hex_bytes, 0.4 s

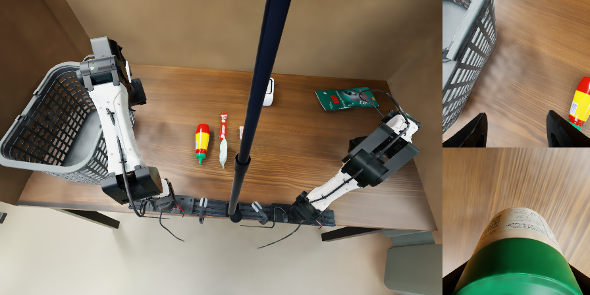R 553 778 367, -1 100 0, 17 0 -99, 68. L -271 554 455, -15 89 44, 94 0 33, 46. Camera 881, 2 88 47, 100 -2 0

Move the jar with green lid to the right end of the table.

A478AB7F68067FF904BC98008008008008008008CB
